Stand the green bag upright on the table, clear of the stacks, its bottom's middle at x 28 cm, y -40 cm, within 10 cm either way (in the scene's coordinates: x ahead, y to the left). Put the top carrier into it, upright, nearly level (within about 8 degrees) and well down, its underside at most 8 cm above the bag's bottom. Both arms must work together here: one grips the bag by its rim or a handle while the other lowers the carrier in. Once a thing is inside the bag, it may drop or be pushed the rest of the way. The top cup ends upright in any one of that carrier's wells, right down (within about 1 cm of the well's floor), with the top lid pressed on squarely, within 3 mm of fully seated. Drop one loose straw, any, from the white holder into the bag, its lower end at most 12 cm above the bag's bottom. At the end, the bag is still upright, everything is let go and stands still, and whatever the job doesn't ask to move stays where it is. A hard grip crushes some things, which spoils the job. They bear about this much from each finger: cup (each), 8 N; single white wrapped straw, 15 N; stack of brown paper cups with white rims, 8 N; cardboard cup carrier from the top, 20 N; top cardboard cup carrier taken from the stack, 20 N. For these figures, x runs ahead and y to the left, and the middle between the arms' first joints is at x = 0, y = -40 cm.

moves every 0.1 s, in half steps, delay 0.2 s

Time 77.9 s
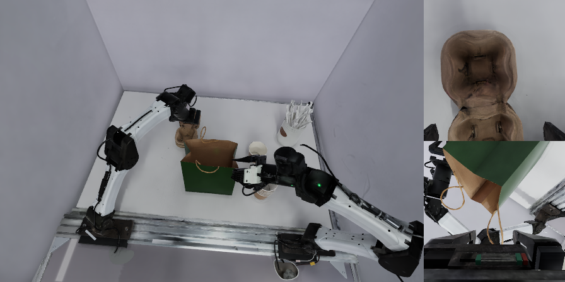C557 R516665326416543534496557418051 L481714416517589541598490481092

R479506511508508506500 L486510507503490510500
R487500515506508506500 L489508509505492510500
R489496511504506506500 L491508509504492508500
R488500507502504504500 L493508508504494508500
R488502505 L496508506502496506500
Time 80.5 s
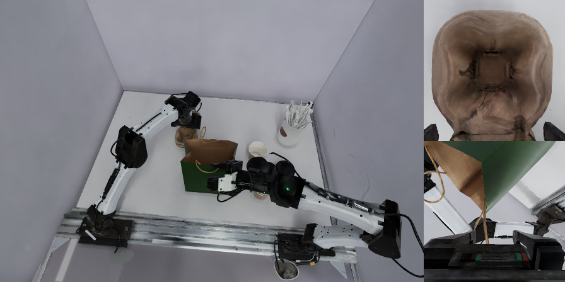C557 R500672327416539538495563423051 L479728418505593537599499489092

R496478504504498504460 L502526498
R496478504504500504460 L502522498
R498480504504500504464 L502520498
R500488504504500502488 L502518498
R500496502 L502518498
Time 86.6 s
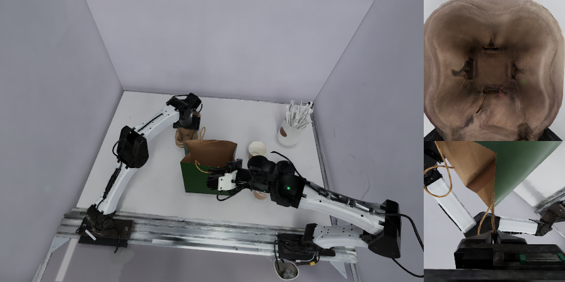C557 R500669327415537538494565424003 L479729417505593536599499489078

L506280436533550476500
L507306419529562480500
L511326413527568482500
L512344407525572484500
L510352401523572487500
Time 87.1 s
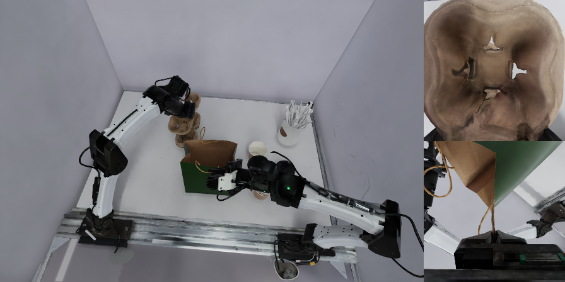C557 R500669327415537538494565424003 L479690408526584548594488469078

L508368395523574489500
L506380393523574489500
L503390392523574489500
L501398388521576491500
L499416386520576495500
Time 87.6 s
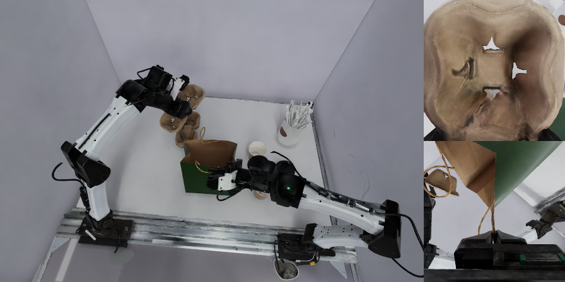C557 R500669327415537538494565424003 L480667391550575542575487435078

L499432384518578497500
L497460380516578499500
L496476376516578499500
L501486378516580497500
L507496379514580497500
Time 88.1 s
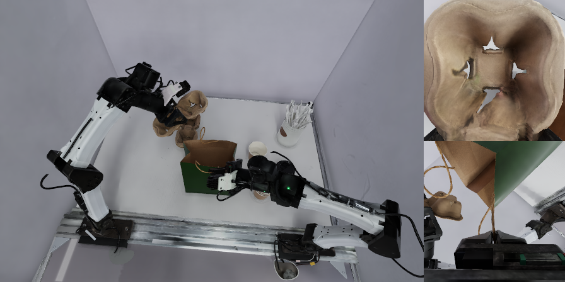C557 R500669327415537538494565424003 L480656373564573524543492410078

L519502391512576497500
L528510400510570499500
L557510412508552498500
L580512427504534496500
L603510450502520496500
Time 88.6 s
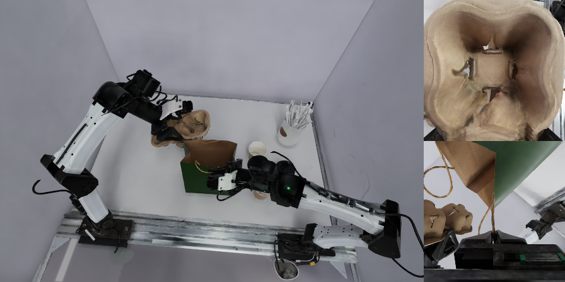C557 R500669327415537538494565424003 L482656354568573502505499400078

L615512477502510496500
L613508505
L605502518504496494500
L585492517504494492500
L569490514504494492500
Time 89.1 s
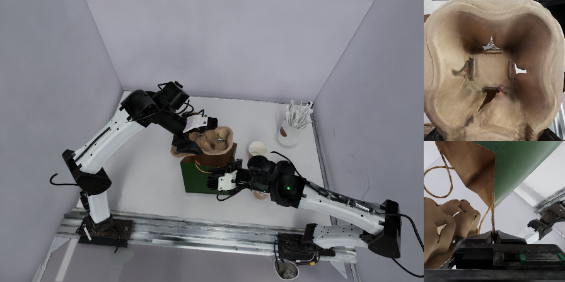C557 R500669327415537538494565424003 L500660345567574492490498401078

L539492508502496496500
L516494503
L502496498
L498496496
L500494496
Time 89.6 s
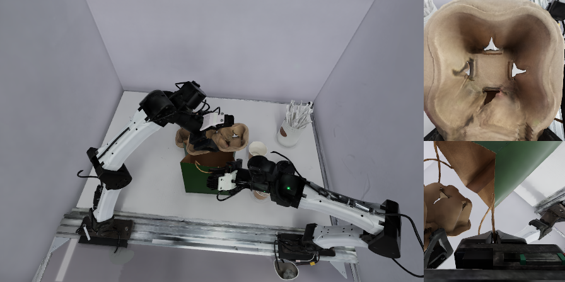C557 R500669327415537538494565424003 L511660348569572495492501400078

L502492498
L502492498
L502494498
hold
hold
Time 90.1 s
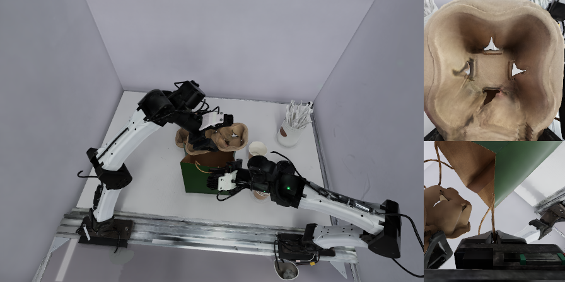C557 R500669327415537538494565424003 L511659347569572495493501400078

hold
hold
hold
hold
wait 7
L504516506502496494500
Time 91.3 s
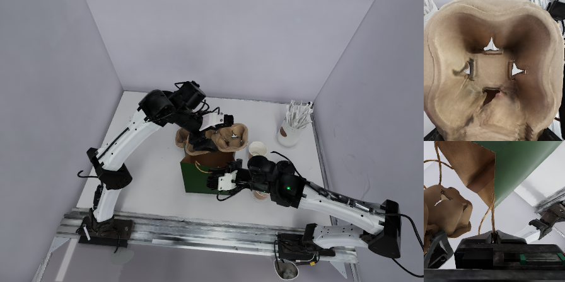C557 R500669327415537538494565424003 L511660347568573495493500400078

L505536510503494490500
L505548514503494488500
L511518523513494479500
L512504529515496479500
L502524530511496489500
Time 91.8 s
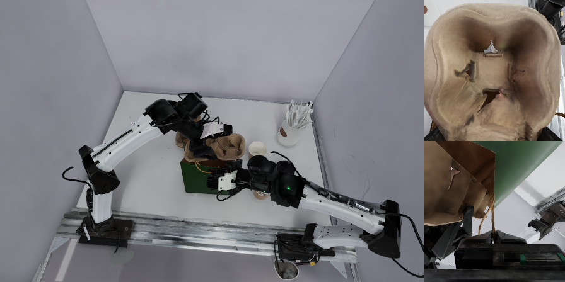C557 R500669327415537538494565424003 L510672347566575493494496400078

L477534523508498504500
L453536519507498516500
L443536519508498526500
L435542520510498531500
L435540520510498531500
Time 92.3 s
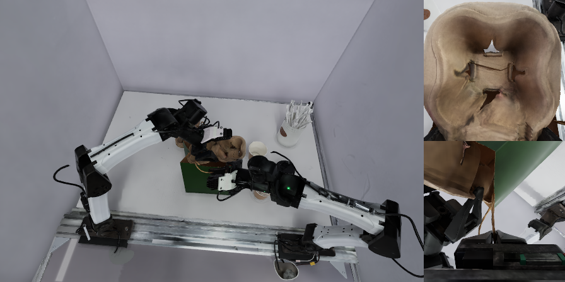C557 R500669327415537538494565424003 L512678348568573495494498400078

L441552520510498535500
L445562517508498538500
L453568513504498536500
L471562510504500530500
L479550509503500522500
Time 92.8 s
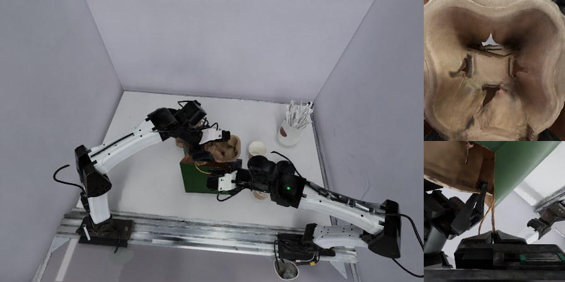C557 R499669327415536537495565424003 L508682349562579498495501400077

L483544509501500520500
L487538509501500516500
L490536507503500514500
L490538507501500514500
L492544504501500516500
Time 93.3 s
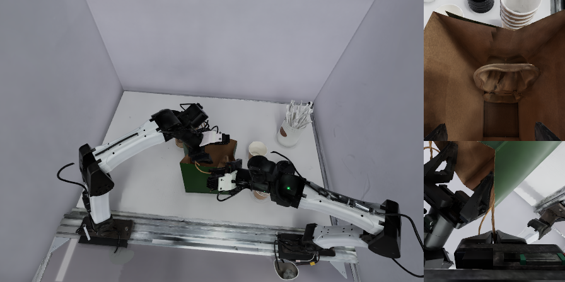C557 R499669327415536538495565424003 L507687350556583499496502400077

L492542504499500516500
L490540503499500514500
L486536503499500514500
L482534503499500514500
L482534501497500514500
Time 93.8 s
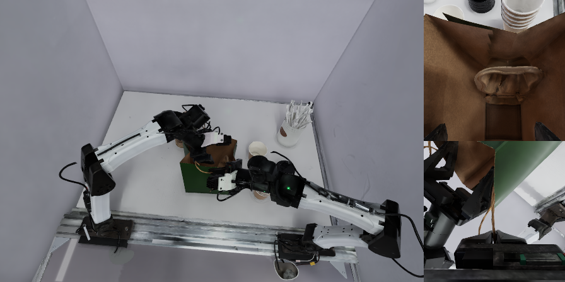C557 R499669327415536538494565424003 L508688351556583500495503400077

L482534501497500516516
L482532501497498514516
L482530499497498514511
L484522495495498510500
L486520493493498510500
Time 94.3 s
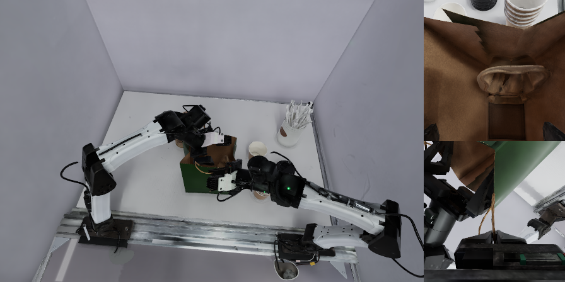C557 R499669327415537538495565424003 L508690352555583502494506400092

L486520493493498508500
L486518493493498508500
L494504496
R500502506 L506478502502500494500
R502502506 L512468503505500488500
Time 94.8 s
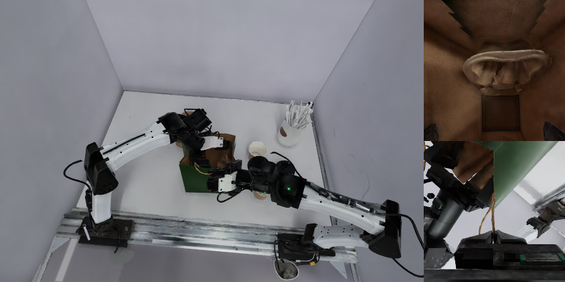C557 R499669326414536536495565424003 L505696350547588498494500400092

R502502506 L512468503505500488500
R502502506 L512468503505500488500
R502502506 L512468505505500490500
R502502506 L512468505505500490500
R502502506 L512470505505500490500
R500502506 L510472505505500490500
R500502506 L508476504504500492500
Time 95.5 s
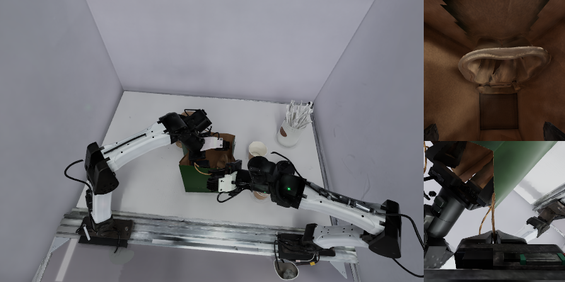C557 R499669326414536536495565424003 L504696350547588497495500400092

R500502504 L508478504504502492500
R500502504 L506486502502502494500
L502494500
L500500496
L500504496
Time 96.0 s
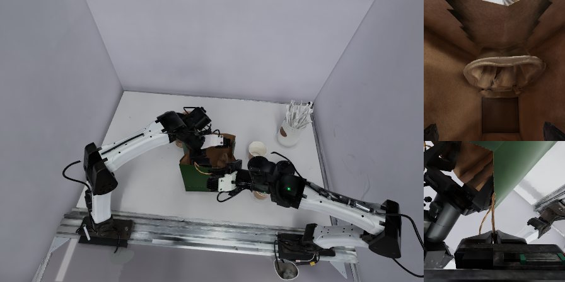C557 R499669326414536537495565424003 L506693351551586500495502400092

L498508496
L498508496
L498508496
L498508496
L498508496
L498508496
L498508496
L500484498496498502500
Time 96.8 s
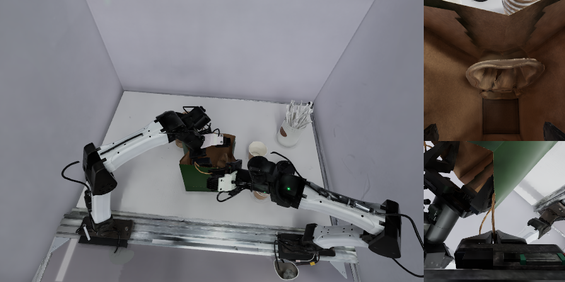C557 R499669327415536537495565424003 L506692351552586500495503400092

L502462502496496500500
L512432501494494496500
L520426505490490495500
R500502496 L536452498488490493493
R497500486 L550478497489492491493
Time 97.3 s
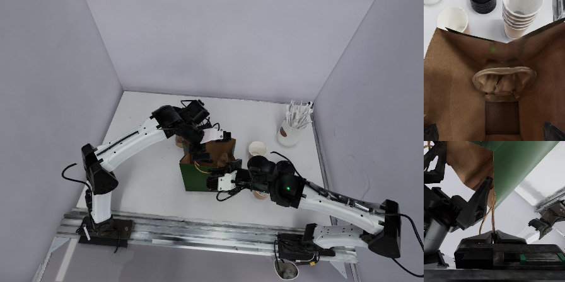C557 R499669328415536539493566425003 L507681351556583500495504400092

R497500482496492500498 L548520493492494493460
R497500482496492500498 L550544495493494490465
R497500484496492500498 L542562501497494490460
R497500484498494500498 L533558508501492486473
R497500486498494500498 L525540513509492479480
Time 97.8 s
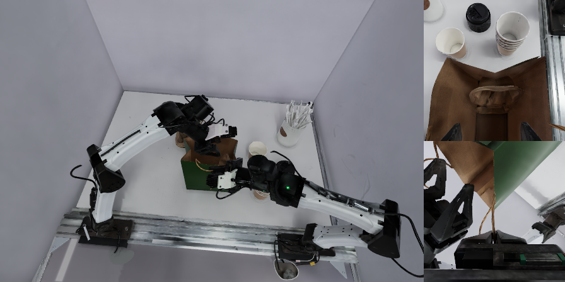C557 R500669329416536541492566425003 L513679348561579494496496400049

R499500488498494500498 L519532515513494475494
R499500488 L517538517513494477500
R500500494 L515546519511494481500
L517534523509494485500
L520522525509494485500
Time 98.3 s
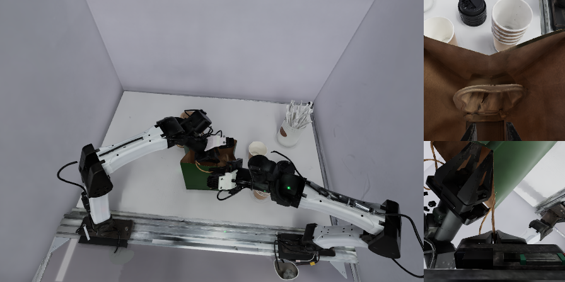C557 R500669328415536538494565424003 L513692346564576493496495400026

L519512523509494485500
L515514521509492487500
L511512519507492490500
L511508521507492490500
L511506521507492490500
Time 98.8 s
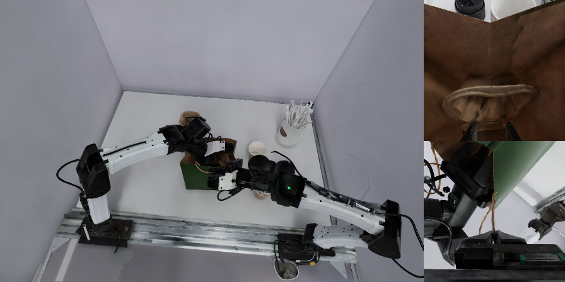C557 R500669328415536538494565424003 L514699346567574493495495400026

L511508519507492492500
L509512519507492492500
L507510520507492492500
L507506520506492494500
L507498520506492494500
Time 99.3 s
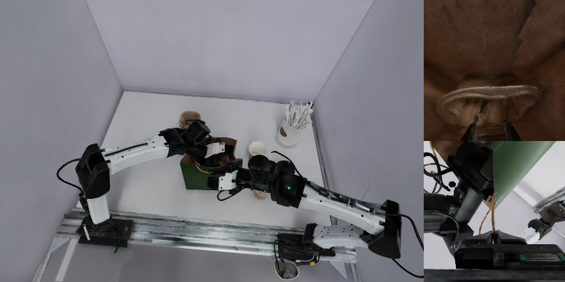C557 R500669328415536538494565424003 L515702346569572493495496400026

L507492522506492494500
L505494520506492496500
L505494520506492496500
L505496522506490496500
L503496520506492498500
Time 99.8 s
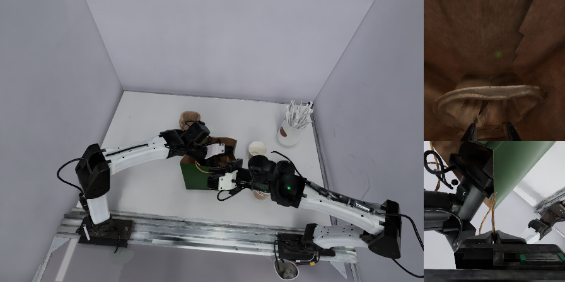C557 R500669328415536538494565424003 L515703346570571493495496400026

L499500518506492500500
L497502514504494502500
L497502510
L498502504
hold
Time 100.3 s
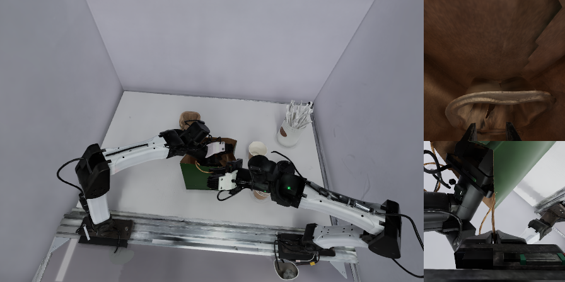C557 R500669328415536538494565424003 L516702348571570497498498400026

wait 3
L508506496
L516510495500502498500
L524514495
L532520494
L534528496
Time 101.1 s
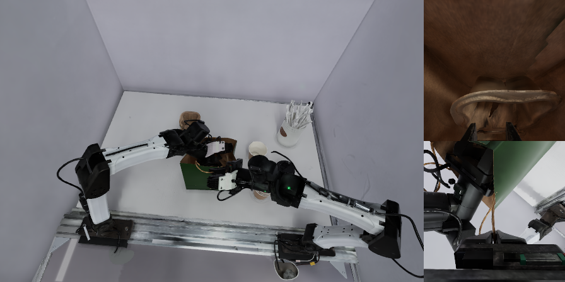C557 R500669328415536538494565424003 L516702349571570499499499400026

L538536494498502500500
L540540492
L540536492498504498500
L532528494
L530526494
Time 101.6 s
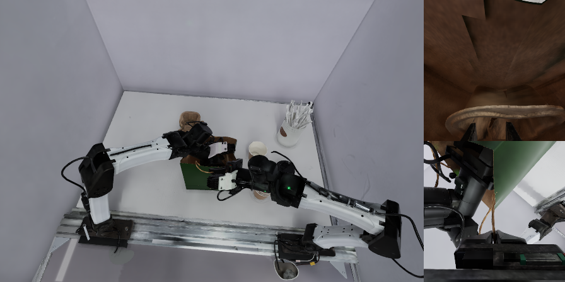C557 R500669328415536538494565424003 L519704349572569499500499400026

L528528494
L528532492
L529536490
L529536490498504500500
L529532490
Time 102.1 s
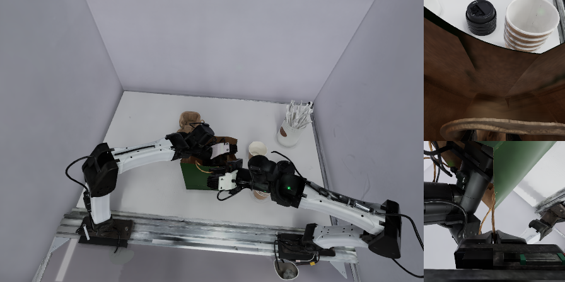C557 R500669328415536538494565424003 L521706350573568499500499400026

L526526492
L519524491
L517524491
L517524491
L515524491
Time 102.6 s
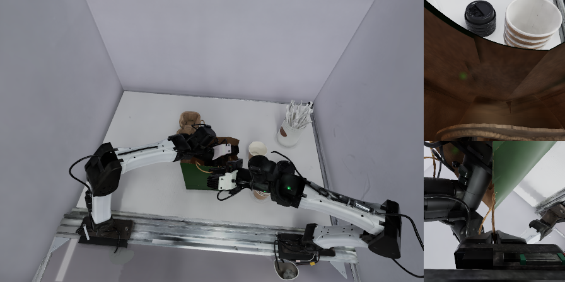C557 R500669328415536539494565425003 L523707350574567499499499400026

L513522491
L510510495
L506496500
L504490504
L504490504
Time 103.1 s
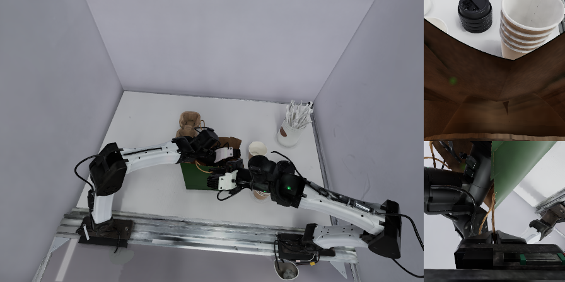C557 R500669328415536539494565425003 L525711348573569497498498400026

L502492502
L500496502
hold
hold
L500502496500500500525
